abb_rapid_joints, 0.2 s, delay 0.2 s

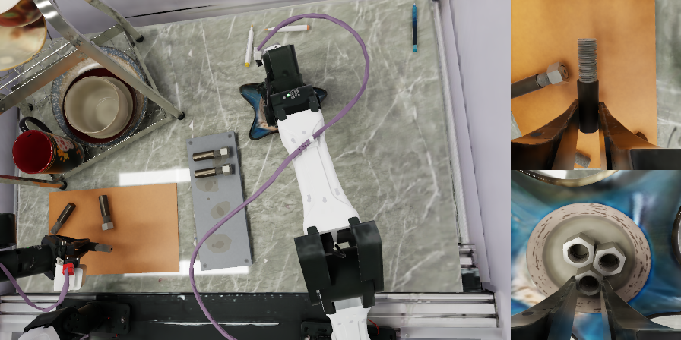R joints 14 139 114 -41 -4 -10, 516 -158 24, 39 20 -90, 44 -90 0, 26. L joints 16 71 41 -67 28 114, 177 303 69, 5 -48 -87, -99 8 -10, 21. Camera 304 -194 707, 10 15 -98, 3 -99 -14
T_ROB_R: MoveAbsJ [14.4,138.5,114.0,-41.3,-4.4,-9.9], vmax, fine, tool0;
T_ROB_R: g_MoveTo 25.8;
T_ROB_L: MoveAbsJ [15.8,71.2,41.3,-66.7,27.9,113.7], vmax, fine, tool0;
T_ROB_L: g_MoveTo 20.6;

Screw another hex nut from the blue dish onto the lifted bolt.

T_ROB_R: MoveAbsJ [14.4,136.0,114.7,-42.2,-4.6,-10.0], vmax, fine, tool0;
T_ROB_R: g_MoveTo 0.0;
T_ROB_L: MoveAbsJ [4.3,74.4,46.1,-64.0,41.9,98.3], vmax, fine, tool0;
T_ROB_L: g_MoveTo 0.0;
